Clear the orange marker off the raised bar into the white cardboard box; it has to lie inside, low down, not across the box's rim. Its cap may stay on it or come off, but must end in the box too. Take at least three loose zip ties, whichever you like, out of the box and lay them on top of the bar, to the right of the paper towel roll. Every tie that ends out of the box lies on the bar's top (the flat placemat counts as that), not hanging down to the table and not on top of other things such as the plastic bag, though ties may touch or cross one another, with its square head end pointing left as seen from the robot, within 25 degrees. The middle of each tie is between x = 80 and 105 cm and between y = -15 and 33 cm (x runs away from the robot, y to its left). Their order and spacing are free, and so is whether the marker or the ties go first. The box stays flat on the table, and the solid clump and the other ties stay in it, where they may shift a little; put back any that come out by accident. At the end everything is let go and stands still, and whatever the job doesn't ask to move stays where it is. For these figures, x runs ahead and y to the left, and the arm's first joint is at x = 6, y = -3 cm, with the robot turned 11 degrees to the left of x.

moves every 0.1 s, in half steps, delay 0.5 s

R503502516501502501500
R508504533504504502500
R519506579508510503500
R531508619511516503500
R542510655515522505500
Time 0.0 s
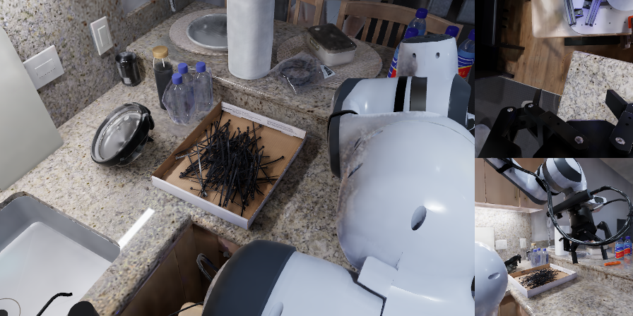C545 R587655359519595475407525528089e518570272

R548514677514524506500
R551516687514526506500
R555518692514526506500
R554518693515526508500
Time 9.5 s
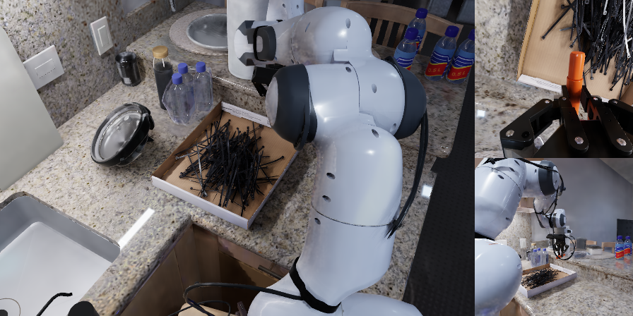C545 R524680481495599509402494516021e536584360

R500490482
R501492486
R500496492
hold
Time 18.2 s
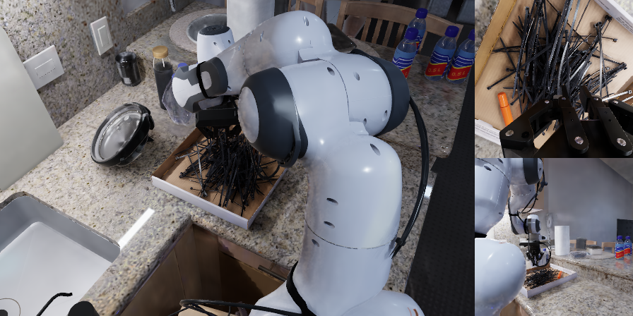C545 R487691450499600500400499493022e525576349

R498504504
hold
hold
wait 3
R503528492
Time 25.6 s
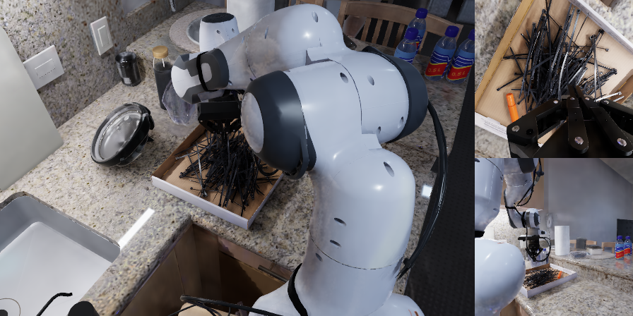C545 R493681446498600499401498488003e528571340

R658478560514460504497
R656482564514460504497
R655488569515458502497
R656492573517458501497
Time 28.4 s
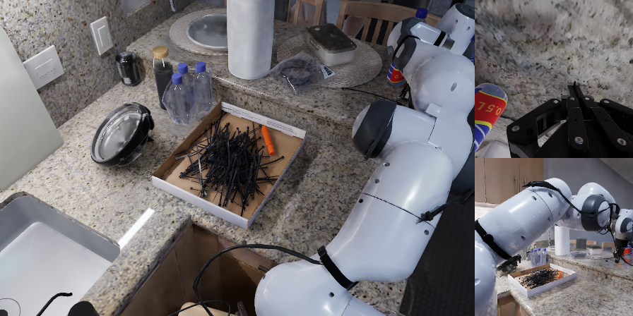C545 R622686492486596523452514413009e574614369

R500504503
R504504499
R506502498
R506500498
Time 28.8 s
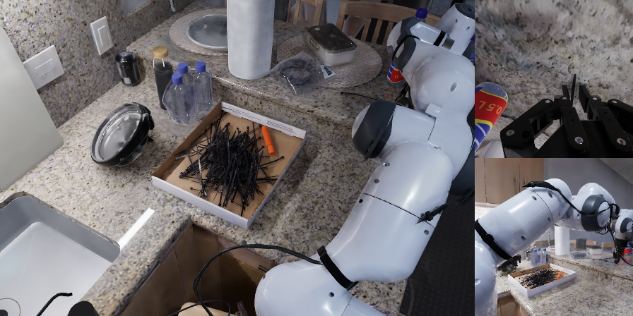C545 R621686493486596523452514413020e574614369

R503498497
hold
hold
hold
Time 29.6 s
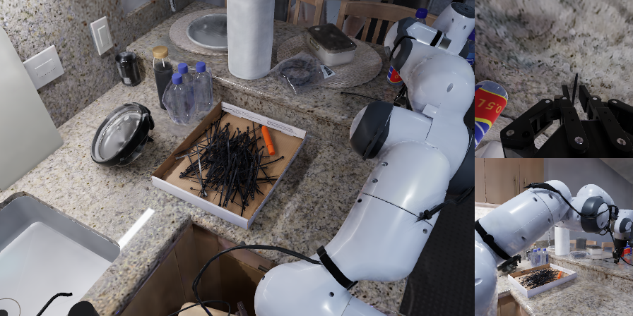C545 R621686493488597522454514413020e573614369

R378426462493524504500
R340450444488536505500
R320482433487544503500
R316504423486548502500
R322516414486550499500
R330518411486550499500
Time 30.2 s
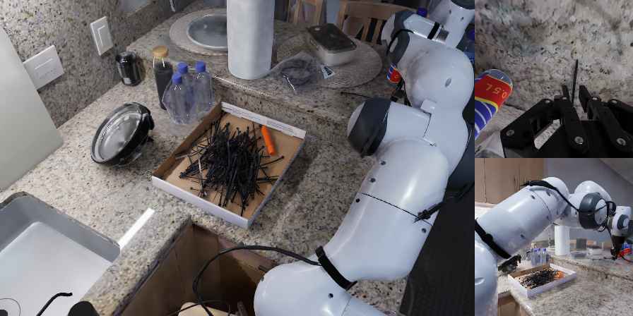C545 R615677494489597523450514415020e569608368

R334518410489552499500
R337516412489552499500
R339518415492552500500
R340518420492550500500
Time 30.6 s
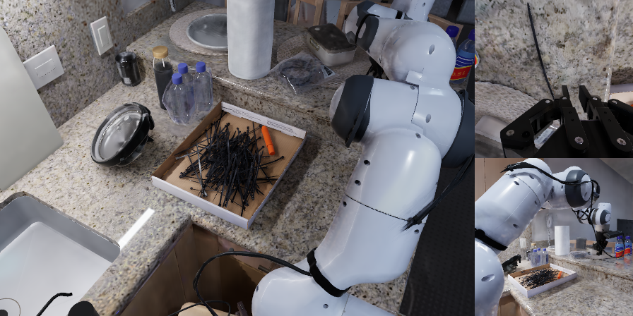C545 R587675491490598518433507426020e558594363

R342522424493548498500
R341524427492544497500
R343528431493542495500
R344530433493540495500
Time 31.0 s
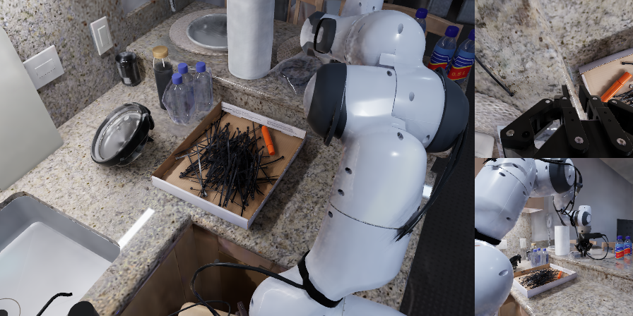C545 R557679482493599512415500447020e546584358

R347532436493538495500
R348534437492536497500
R359534441492534497500
R370534444492532497500
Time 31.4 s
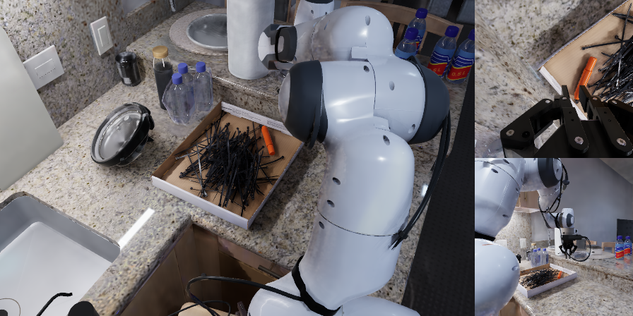C545 R534682475495600507407498464020e538580355

R394532453493528498500
R414530461493524498500
R444524470494518500500
R462518478496512498500
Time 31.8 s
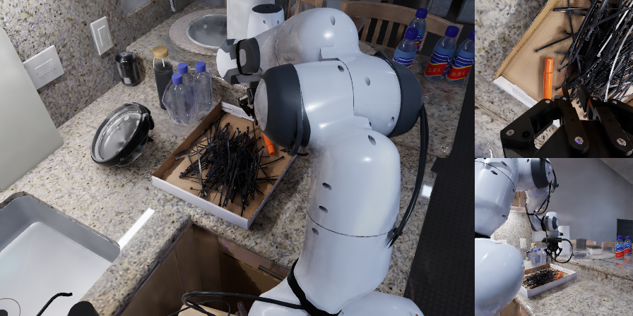C545 R506687467498600503401498484020e529580355

R481510485496508498500
R491506490
R495504491
R496502493
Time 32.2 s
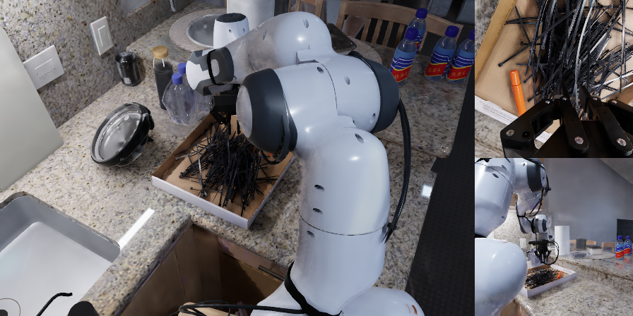C545 R492691463498600501400498494020e525581355

R496504493
R496504493
R496502493
R498502494
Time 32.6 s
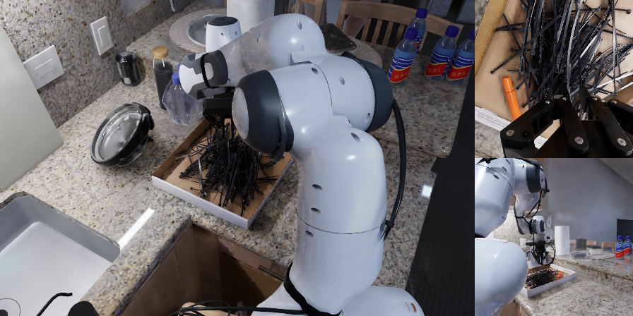C545 R491692462499600500400499496020e524581356

hold
hold
hold
hold
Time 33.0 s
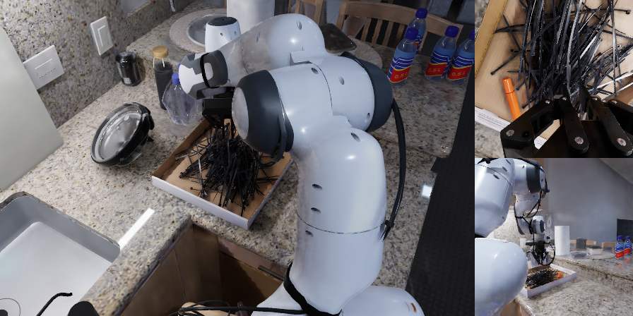C545 R490692461499600499400499497020e524581356

hold
hold
hold
R500530492
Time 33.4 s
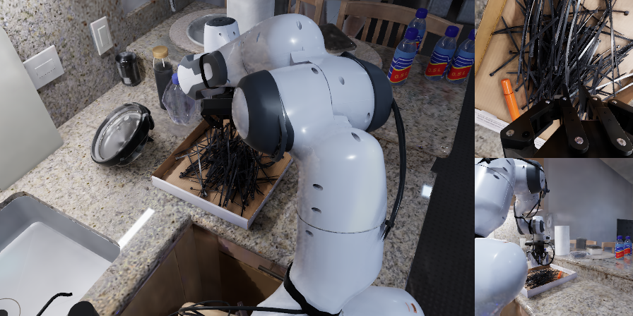C545 R490692461499600499400499497020e524581356

R501558486
R501572489
R499574496
R499558501
R498542504507500502500
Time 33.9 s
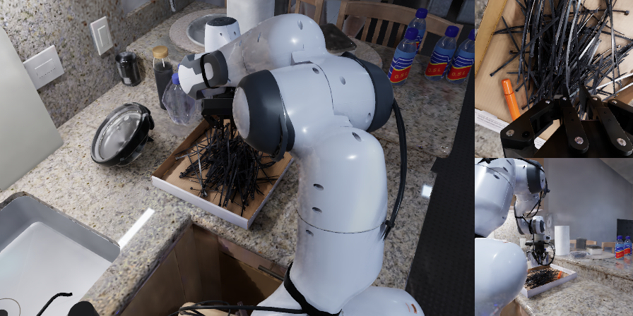C545 R490693460499600498400499497020e524582357

R498524507507502502500
R500514506507502502500
R501504507506502500500
R501500507
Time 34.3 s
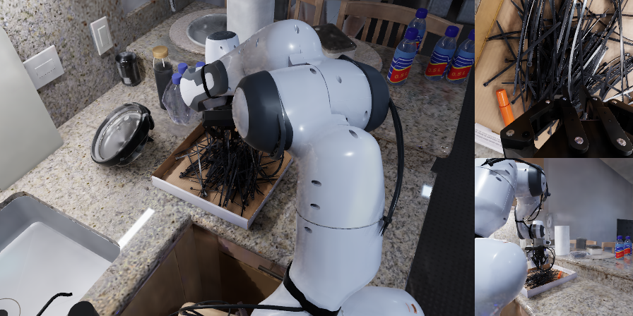C545 R491703458500600496400499497020e524584359

R501498507
R501496507
R501496504
R501496504
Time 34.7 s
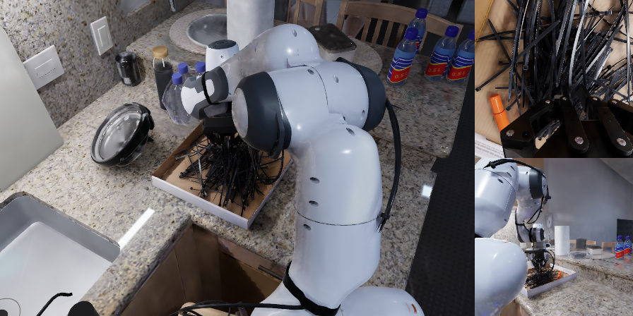C545 R490706458499600497400499497020e523585360

R501496504504500502480
R501496504504500502480
R501496504504500502483
R503498500503500500494
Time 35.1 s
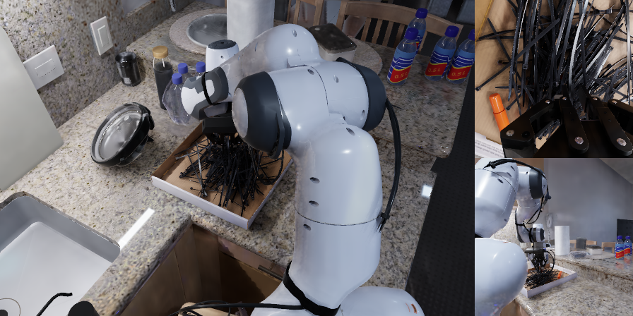C545 R490706459499600498400499497020e523585360

R503498497
R503498495
R502496496
R502496496
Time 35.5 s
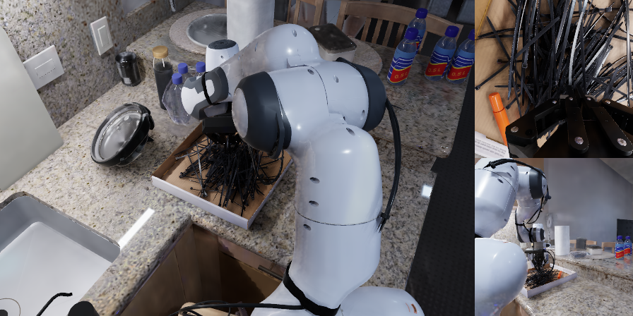C545 R490705460499600499400499497003e523585360

R500496497
hold
hold
hold
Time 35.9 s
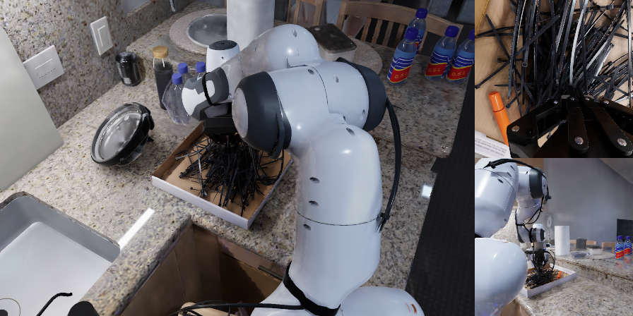C545 R490706460499600499400499497003e524585360

hold
R499498501
R499494501
R499484501
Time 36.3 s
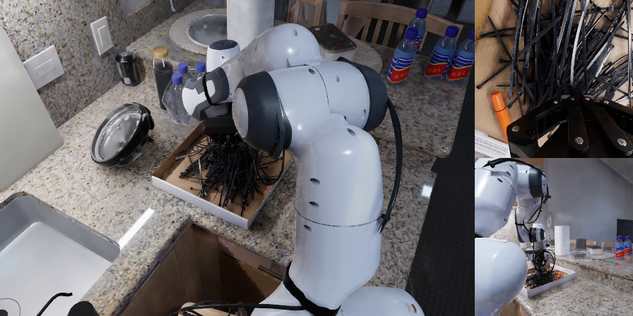C545 R491705459499600500400499497003e524584359

R500474500
R500450500
R500430497
R499410493
R499394493
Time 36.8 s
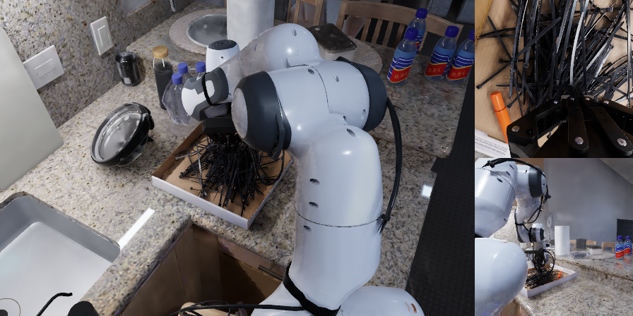C545 R490704459499600500400499497003e523583358

R496408493
R492426494494500502497
R490458495493498504497
R490482495493498504497
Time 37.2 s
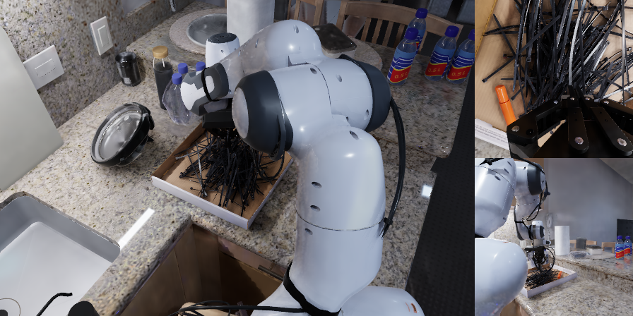C545 R491697460500600502400500497003e524581356

R490496498493498504497
R490500498493498504497
R490500498493498504497
R490500498493498504497
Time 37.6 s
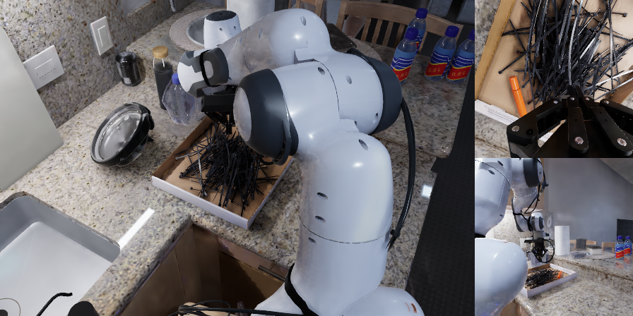C545 R492684460501600503400501498003e524577351

R491500502494498502497
R493500507
R497504508
R498506507
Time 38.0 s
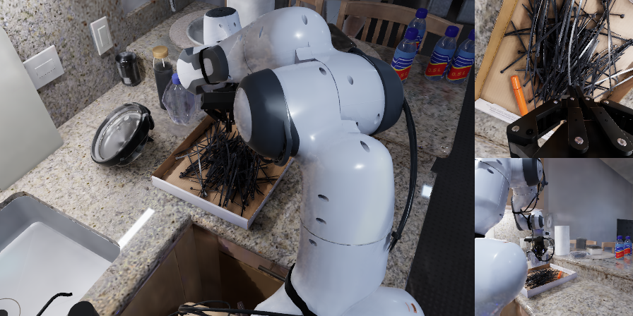C545 R491684459500600502400500498003e524577350

R501506504
R503504503
hold
hold
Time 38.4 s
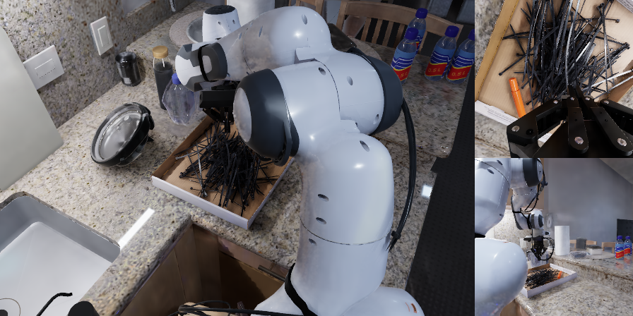C545 R490683459500600500400500497003e524578351

hold
hold
hold
hold
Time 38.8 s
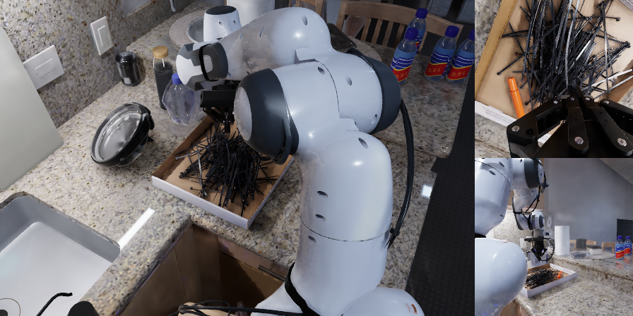C545 R491684459499600499400499497003e524578352

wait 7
R518494502501496501497
R535488506503490500497
R581476516505480503497
R619464523508470503497
R653458527510464505497
R668454527511460506497
R674458527511456506497
R670464528514454506497
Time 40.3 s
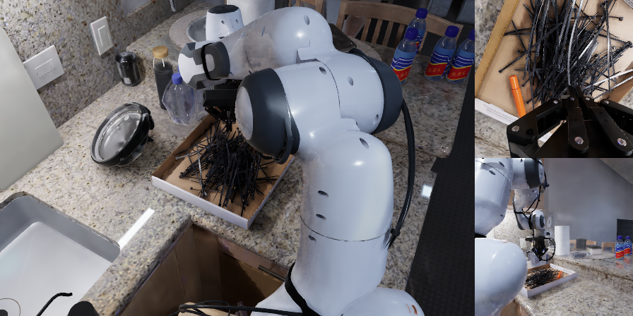C545 R494683461499600500400499493003e526578352

R667470531515452505497
R665474535515452505497
R666480542517450504497
R667482549518448502497
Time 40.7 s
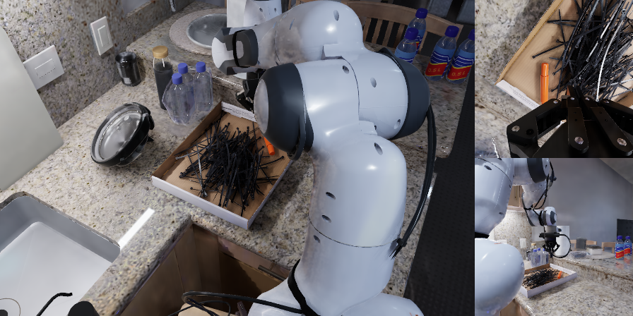C545 R520676466497600503403497474003e533576350

R670492555520448501497
R671502562520448501497
R673510565520446501497
R674514570520446501497
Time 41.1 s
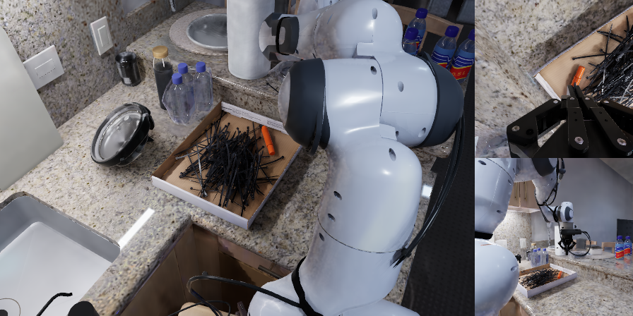C545 R547671469493600507413497452003e541575348

R674520570520446501497
R673522568518446502497
R656544564515456505497
R642562564512468505497
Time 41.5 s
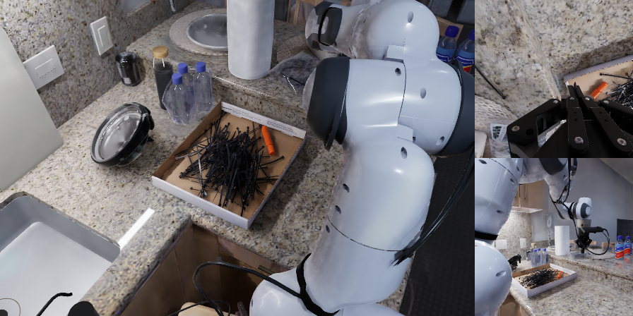C545 R574668473490599512429502430003e550578350

R608576559510480505497
R580582554505488503497
R550568547505494503497
R530550540
